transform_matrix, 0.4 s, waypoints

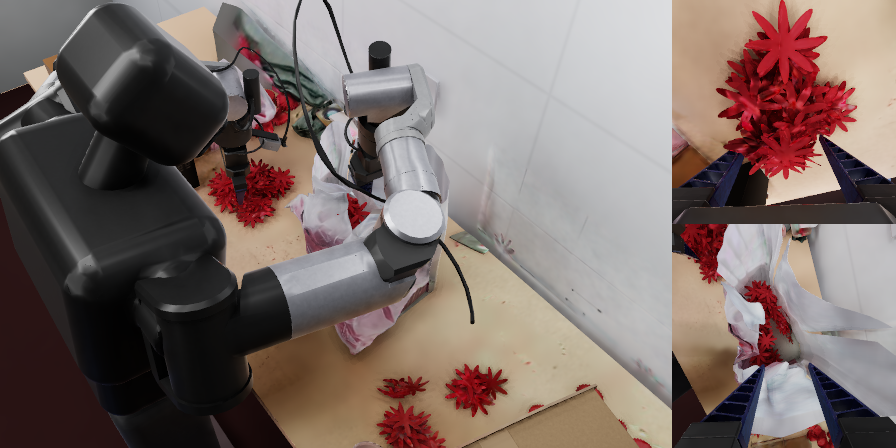R 478 5 267, 20 22 -95, 95 -28 13, 64. L 351 380 40, 0 -1 -100, -35 -94 1, 103. Camera -114 -619 1141, 40 52 -75, 80 -61 0
right matrix: 0.235 0.952 0.199 0.478 0.935 -0.277 0.222 0.005 0.267 0.133 -0.955 0.267; gripper: 0.064
left matrix: 0.937 -0.350 0.002 0.351 -0.350 -0.937 -0.009 0.380 0.005 0.007 -1.000 0.040; gripper: 0.103

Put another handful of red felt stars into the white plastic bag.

right matrix: 0.235 0.952 0.198 0.478 0.935 -0.277 0.221 0.005 0.265 0.133 -0.955 0.267
left matrix: 0.937 -0.350 0.000 0.349 -0.350 -0.937 -0.011 0.378 0.004 0.010 -1.000 0.031; gripper: 0.100
